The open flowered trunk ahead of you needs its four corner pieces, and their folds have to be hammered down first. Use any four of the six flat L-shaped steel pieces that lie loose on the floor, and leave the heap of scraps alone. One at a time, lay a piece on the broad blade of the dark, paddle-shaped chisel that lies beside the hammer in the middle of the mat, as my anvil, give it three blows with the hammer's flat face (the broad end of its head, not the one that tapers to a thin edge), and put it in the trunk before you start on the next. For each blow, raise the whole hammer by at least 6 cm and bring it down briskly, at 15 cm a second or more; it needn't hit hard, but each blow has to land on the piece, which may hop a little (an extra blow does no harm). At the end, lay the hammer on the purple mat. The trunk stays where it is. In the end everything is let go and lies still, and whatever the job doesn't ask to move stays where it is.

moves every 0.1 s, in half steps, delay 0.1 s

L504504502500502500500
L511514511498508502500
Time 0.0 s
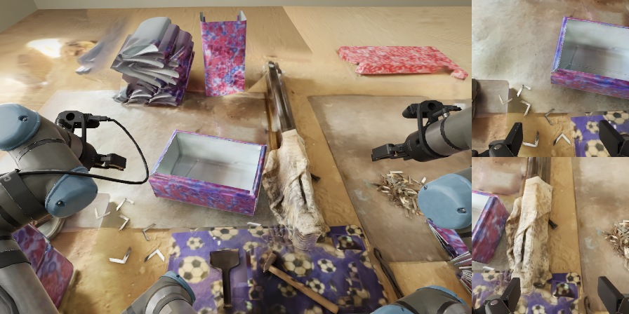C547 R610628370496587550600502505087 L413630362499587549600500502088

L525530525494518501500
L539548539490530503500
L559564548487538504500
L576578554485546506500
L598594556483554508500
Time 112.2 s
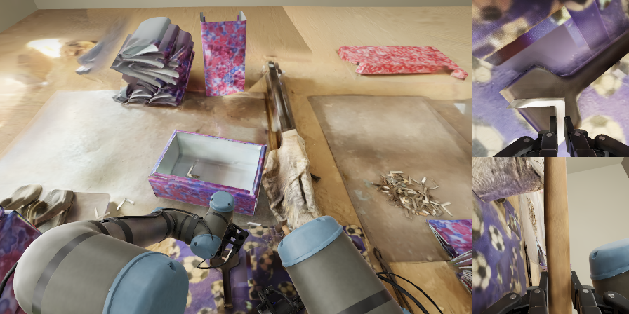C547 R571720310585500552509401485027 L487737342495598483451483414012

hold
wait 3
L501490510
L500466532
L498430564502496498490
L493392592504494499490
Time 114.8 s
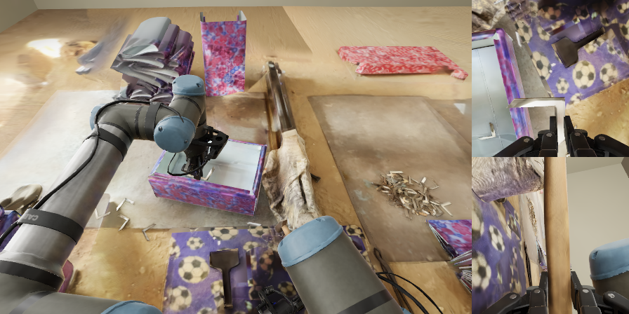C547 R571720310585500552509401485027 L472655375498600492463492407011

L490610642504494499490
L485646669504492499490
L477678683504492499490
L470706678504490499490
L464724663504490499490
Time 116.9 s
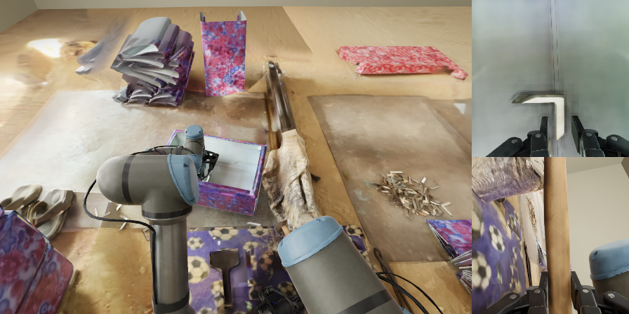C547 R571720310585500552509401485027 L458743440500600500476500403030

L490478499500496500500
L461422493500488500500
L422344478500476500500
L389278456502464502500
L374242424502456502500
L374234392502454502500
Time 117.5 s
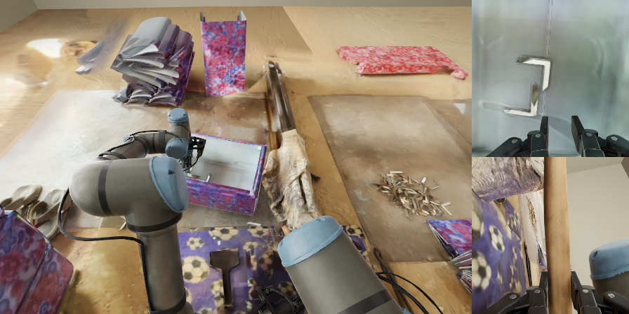C547 R571720310585500552509401485027 L443714434500600500492500400030

L423332420502470500500
L437350408502472500500
L445354394500470500500
L439330372502466500500
L466396413502478500500
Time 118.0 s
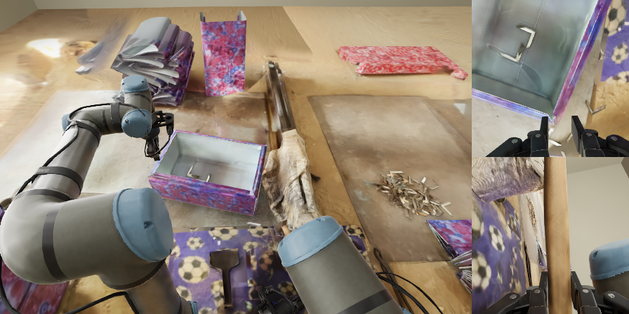C547 R571720310585500552509401485027 L423666408499600501523501403030

L485454460502490500500
L497490490
hold
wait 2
L494512501498498500500
L471548508498488500500
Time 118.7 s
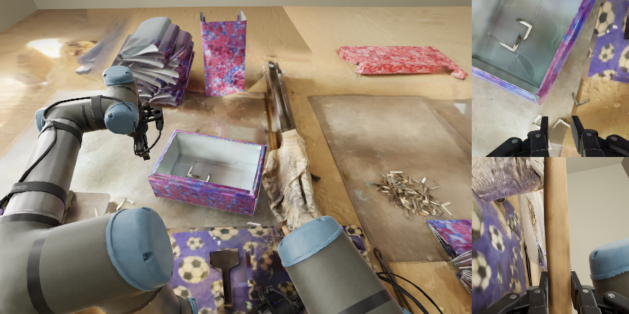C547 R571720310585500552509401485027 L421661403499600501527501404030

L436598516500472500500
L405646514500458500500
L385680502500448500500
L377704483498442498500
L376714458500438498500
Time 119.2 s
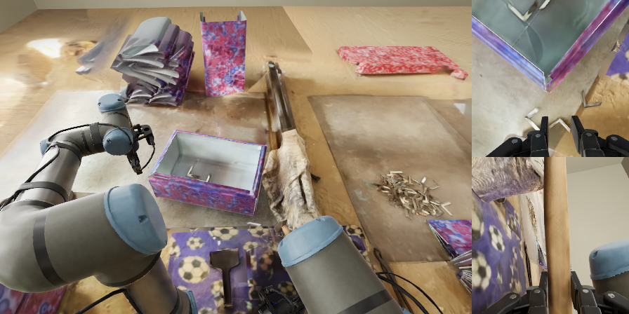C547 R571720310585500552509401485027 L403689405499600501553501415030

L389710436500436498500
L405696418500438500500
L427670410498444500500
L447638411498452500500
L465600425500462498500
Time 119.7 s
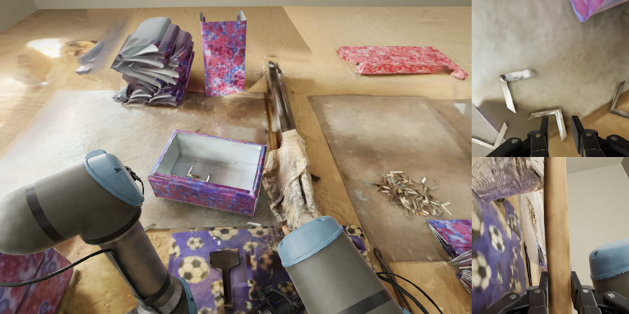C547 R571720310585500552509401485027 L381734389500600500586500449030

L482560451500476500500
L492526481500490500500
L499508496
hold
hold
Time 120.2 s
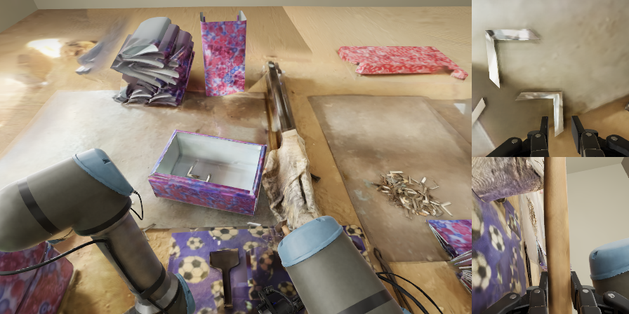C547 R571720310585500552509401485027 L377744381500600500592500462030

hold
L498504500500506500500
L496508501500510500500
L494510501500514500500
L496508500500508500500
L496504501500508500500
L498506502500508500500
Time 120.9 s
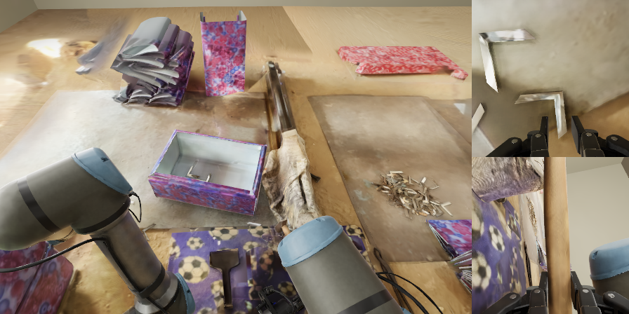C547 R571720310585500552509401485027 L377746380500600500589500455030

L496508501500510500500
L496506501500508500500
L496504501500508500500
L498504502
L498504502
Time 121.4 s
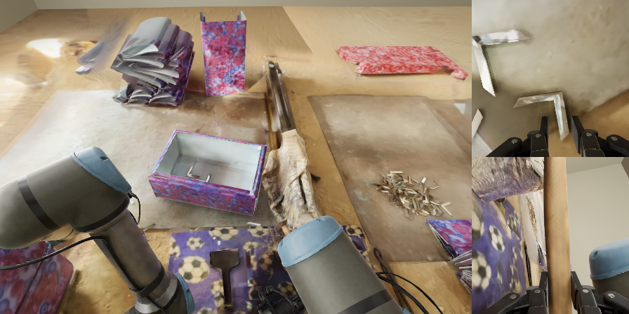C547 R571720310585500552509401485027 L376747380500600500586500450030

L498504502
L500506500
L500506500
L500506500
L500506500
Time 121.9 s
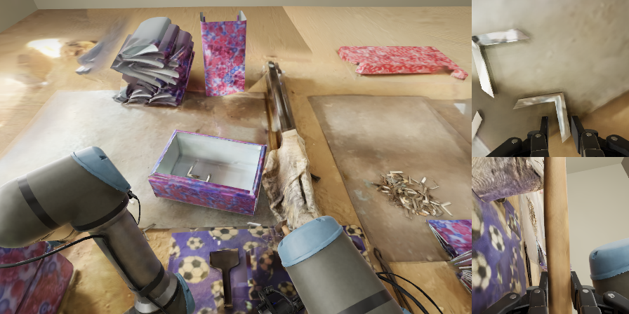C547 R571720310585500552509401485027 L376748381500600500586500449030

L500506500
L500506500
L500504500
hold
hold
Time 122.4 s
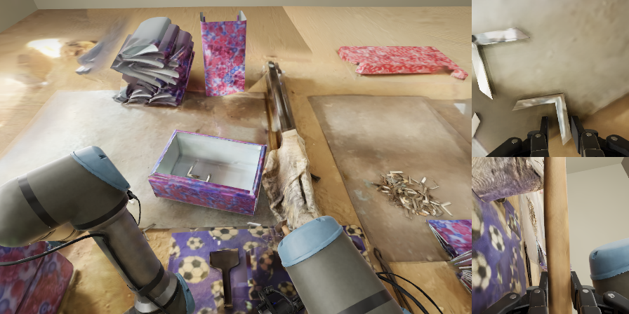C547 R571720310585500552509401485027 L376749381500600500586500449030

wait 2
L500500500500500500470
L500500500500500500470
L500500500500500500473
L500500500500500500488
L500500500500500500488
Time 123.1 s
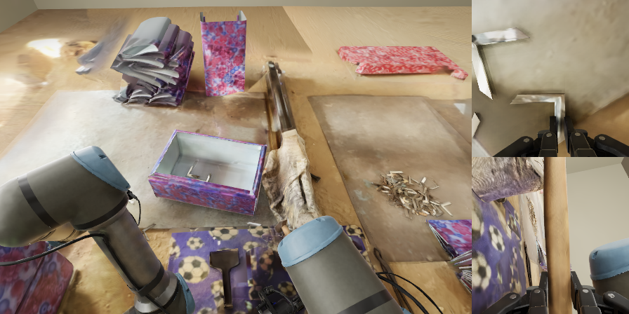C547 R571720310585500552509401485027 L376750381500600500586500449012

L500500500500500500488
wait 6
L500488500
L500476500
L500466502
L498466504
L498466504
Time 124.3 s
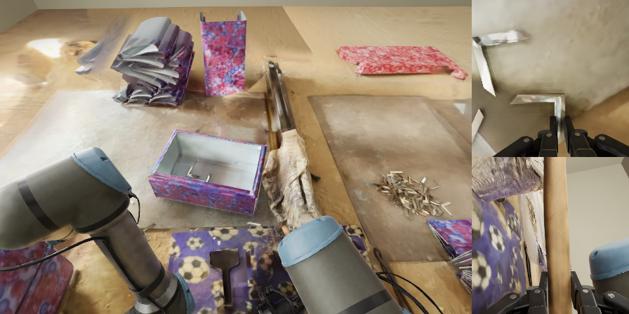C547 R571720310585500552509401485027 L376746380500600500586499449012

L498466502
L498476502
L498488502
L498496502
L498496502
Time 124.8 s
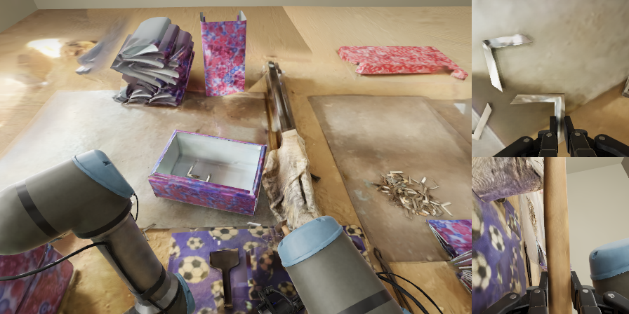C547 R571720310585500552509401485027 L376741380500600500586500449012

hold
hold
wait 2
L524492501500508500490
L589474495498530498490
L676452478495562495490
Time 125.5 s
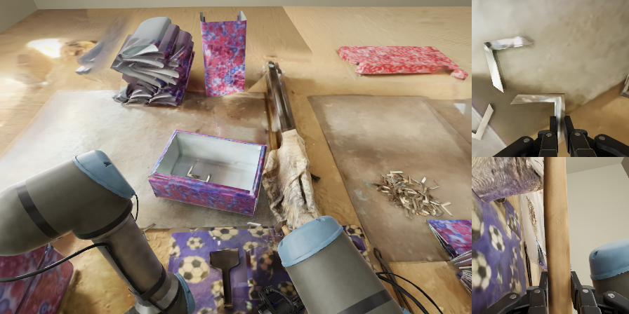C547 R571720310585500552509401485027 L379740381500600500584500446012

L743436446491588495490
L767434408491604495490
L758444373491608495490
L721458356491602495490
L664474365492582497490
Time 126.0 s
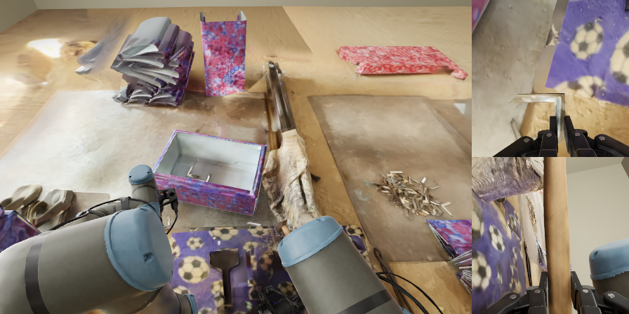C547 R571720310585500552509401485027 L432726363501600492527492404012

L598486405494554497490
L542496455498524500490
L510500487498506500490
L500502496
hold
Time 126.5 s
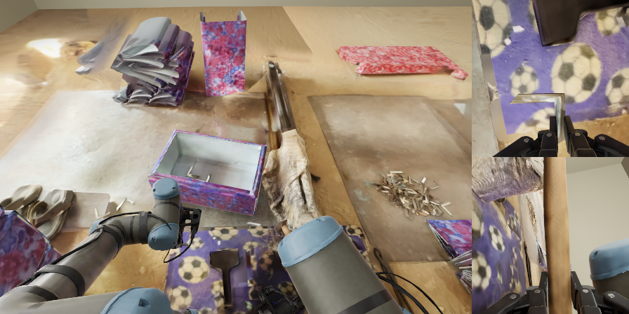C547 R571720310585500552509401485027 L449724347500599489496489401012

hold
hold
L516508500500508500490
L556526503498528498490
L609548501495552495490
L650568490491570495490
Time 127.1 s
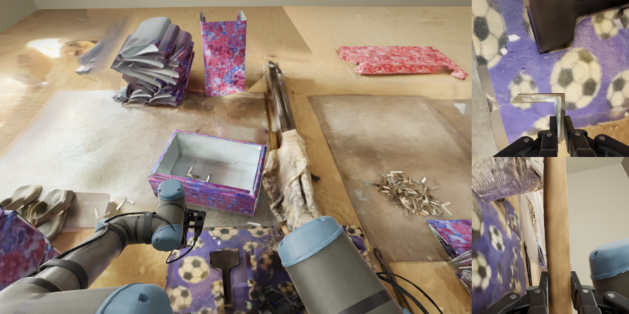C547 R571720310585500552509401485027 L455726348499599488485488402012

L662578474491574495490
L646574460492566497490
L599552466494544497490
L547524482498522500490
L511506495
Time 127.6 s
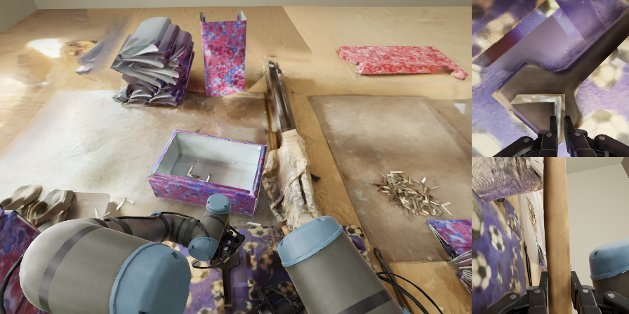C547 R571720310585500552509401485027 L486741341495598483441484421012

hold
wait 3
L500502498
L502504496
L502504496
L503506494
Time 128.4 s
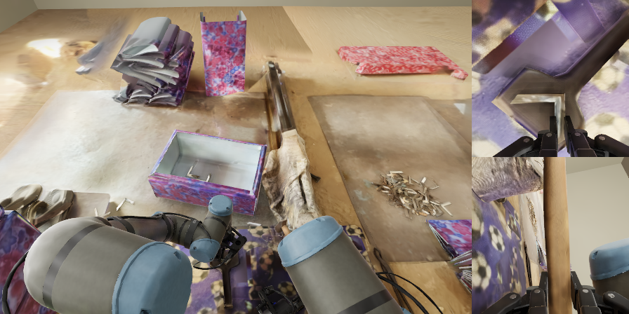C547 R571720310585500552509401485027 L486741341495599484440484421012

L502504496
L500506496
L500506498
L500508498
L500506498
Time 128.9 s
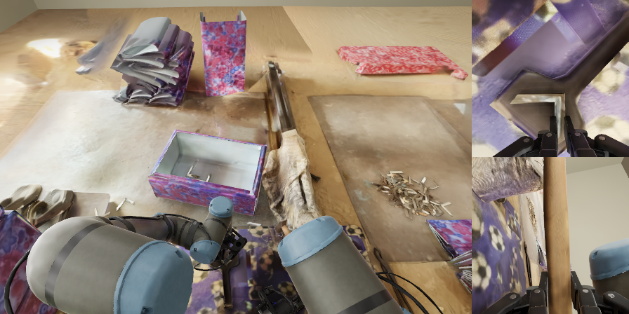C547 R571720310585500552509401485027 L486742341495599484440484421012

L500506498
L500506498
L500508498
L498508498
L500506498
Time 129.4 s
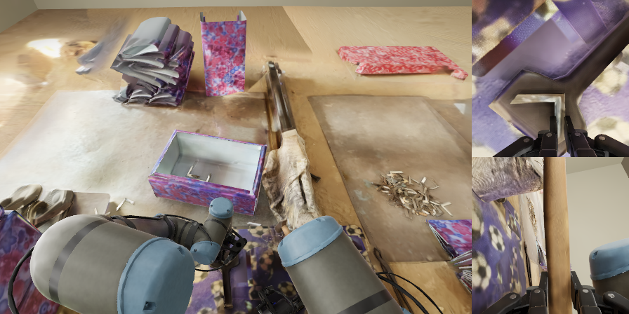C547 R571720310585500552509401485027 L486744340495599484440484421012

hold
hold
hold
hold
L500500500498502500519
L500500500500502500519
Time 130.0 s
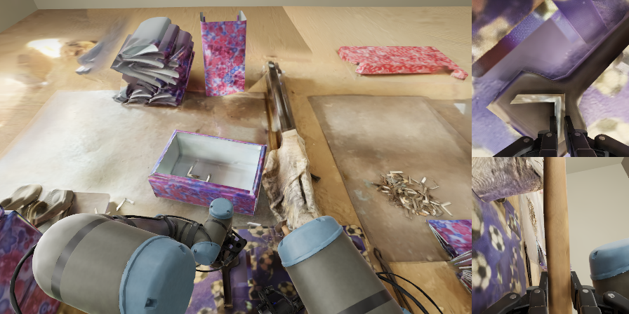C547 R571720310585500552509401485027 L486744340495599484440484421012

L500498500500502500519
L500498500500500500508
L500488502
L501476504
L501468508
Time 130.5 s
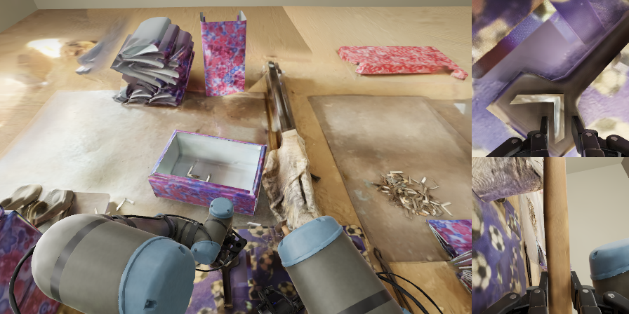C547 R571720310585500552509401485027 L486743340495598483440483422030

L501468506
L501468506
L501468506
L501480506
L500490504
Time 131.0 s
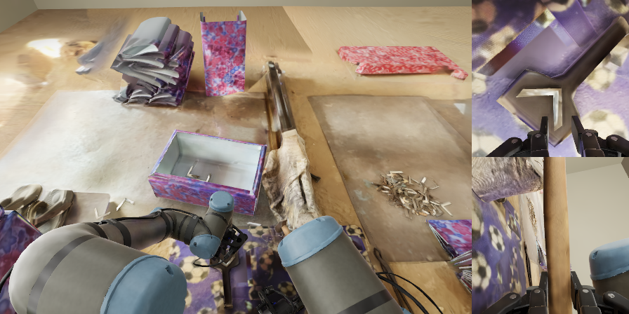C547 R571720310585500552509401485027 L487736341495598483440483422030

L500498500
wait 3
L486490498502500498500
L455470492507500495500
L414448479513498494500
L390442464519498492500
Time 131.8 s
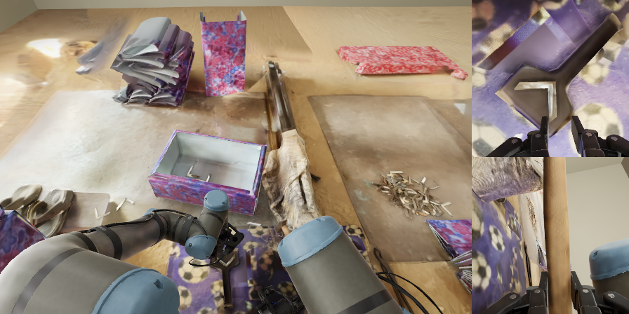C547 R571720310585500552509401485027 L482732341497599486439487422030

L389452454521498495500
L409470454521500497500
L442486467514500500500
L474498483506500501500
L493502495
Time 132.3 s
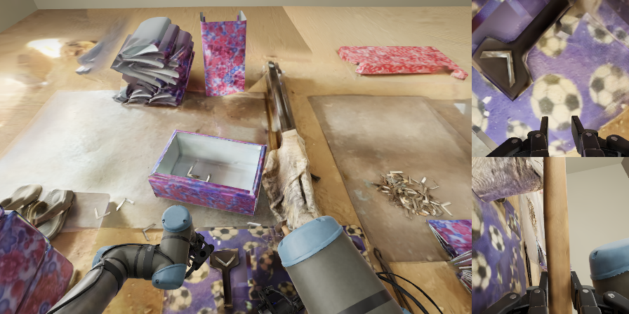C547 R571720310585500552509401485027 L462724332500600500440500420030

hold
hold
hold
R458488499496482500490
R367462481489444495490
R287434447481410490490
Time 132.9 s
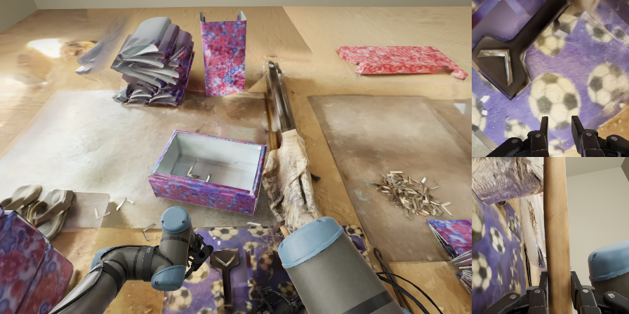C547 R563717310578500563509401489028 L462724332500600500440500420030

R303434433483418490490
R397462455491456495490
R473488487498490498490
hold
hold
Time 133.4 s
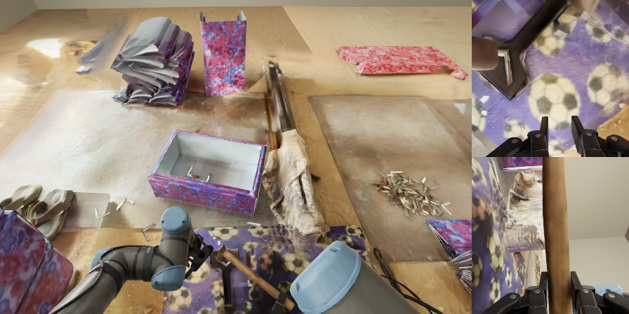C547 R538709301551502586506400499028 L461724332500600500440500420030

hold
hold
R502512502507500511490
R501522504513500522490
R503530506516500530490
R503528506517500528490
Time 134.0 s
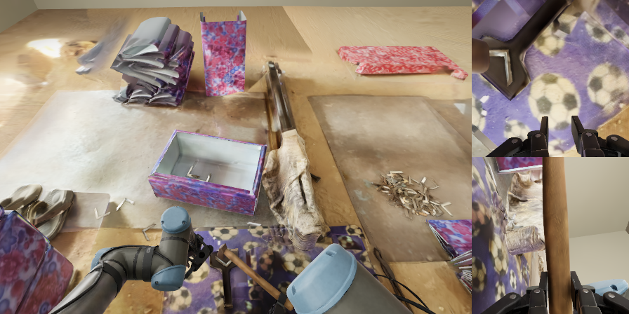C547 R539711302551502586515401494028 L461724332500600500440500420030

R505528507517500528490
R503528506519500529490
R503530506516500530490
R503530506517502528490
R503530506517502528490
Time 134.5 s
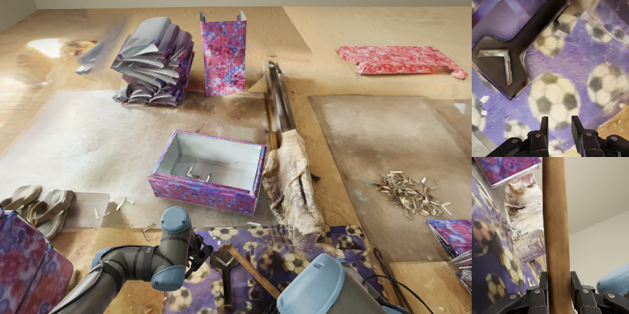C547 R539718303551503586537409481028 L461724332500600500440500420030

R503528506519502529490
R501530504516500530490
R502532502517500528490
R500520502487498476490
R500508500457498424490
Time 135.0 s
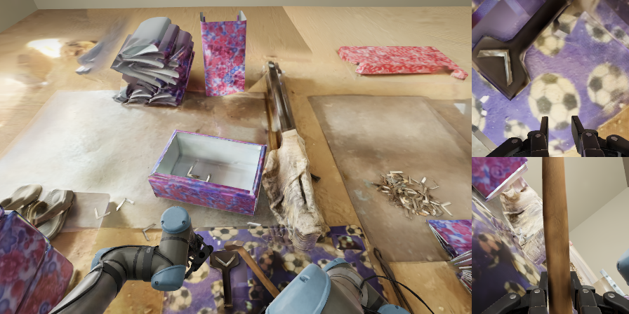C547 R540725304551503586554421471028 L461724332500600500440500420030

R498500500433496389490
R500500500435498391490
R500488500466498445490
R500476500500500500490
R500468500517500528490
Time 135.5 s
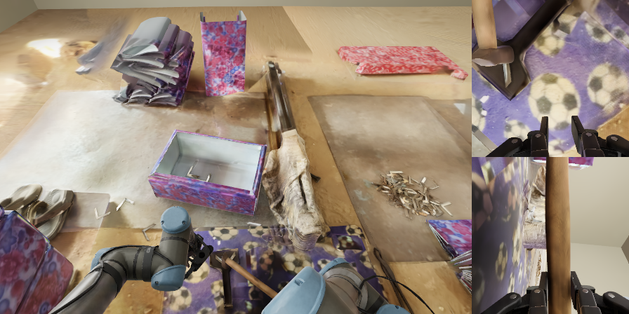C547 R540724304551503586495400506027 L461724332500600500440500420030

R500468500512500520490
R500468500505500507490
R500468500
R500468500
R500468500
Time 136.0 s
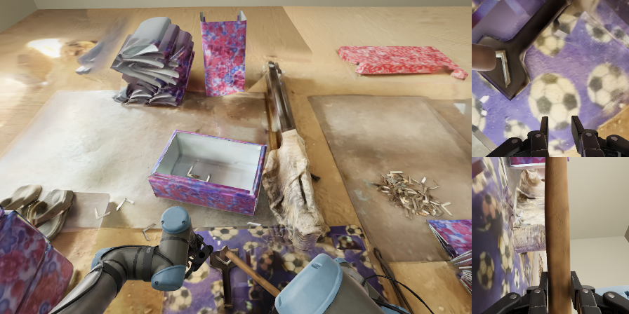C547 R540716304551502586506400499027 L461724332500600500440500420030

R500468500
R500468500
R498468500
R498466500
R498478500
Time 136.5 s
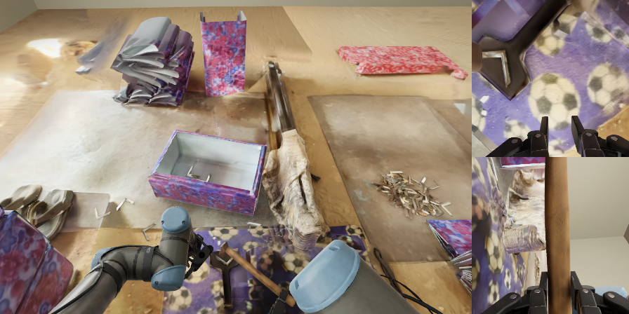C547 R540709304551502586506400499027 L461724332500600500440500420030

R500490500
hold
hold
R500512502505500511490
R502524502511500522490
R502524502512500520490
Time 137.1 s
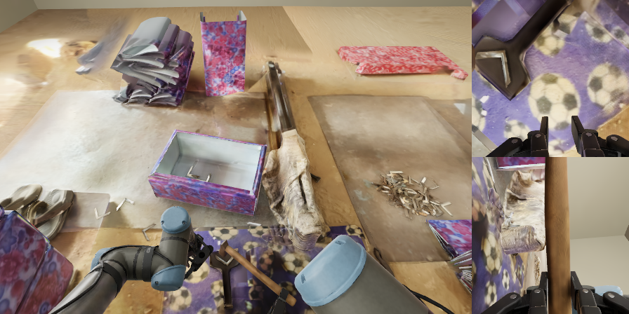C547 R540709304551503586510401497027 L461724332500600500440500420030

R502524502512502518490
R502526502512502520490
R502524502510500517490
R502524500512500518490
R500526500513500522490
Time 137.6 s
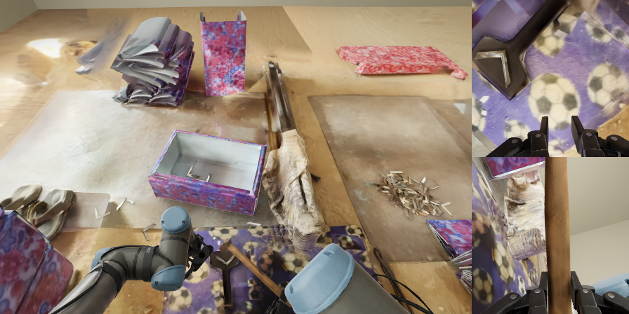C547 R540714304551503586525404488027 L461724332500600500440500420030

R502522500512500520490
R502522502510500519490
R502526502512500520490
R502524502512500518490
R502524502512500518490
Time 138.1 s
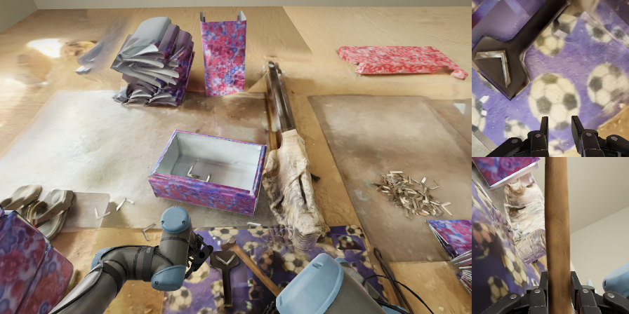C547 R541720305551503586540411479027 L461724332500600500440500420030

R502526502514500520490
R502524502512502518490
R502524502512502520490
R500526500513502524490
R500520500487498478490
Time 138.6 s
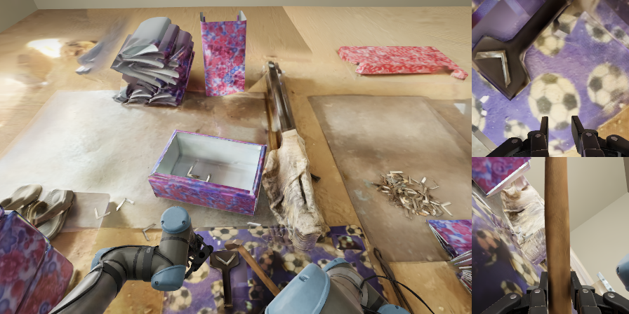C547 R541726305551503586554422470027 L461724332500600500440500420030

R500508500455496424490
R500502500433496389490
R500502500435498389490
R502488500469500444490
R500476500500500498490
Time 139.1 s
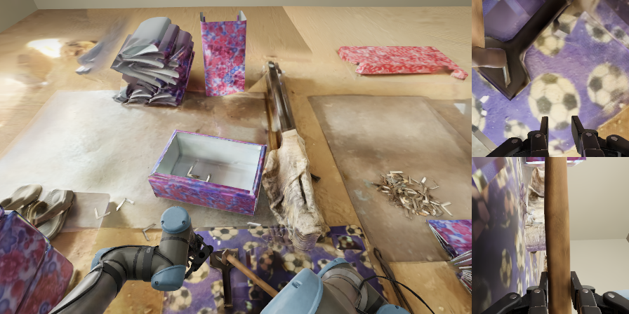C547 R541726305551502586492401508027 L461724332500600500440500420030

R500468500517500528490
R500468500512500520490
R502468500505500509490
R502468500
R500468500
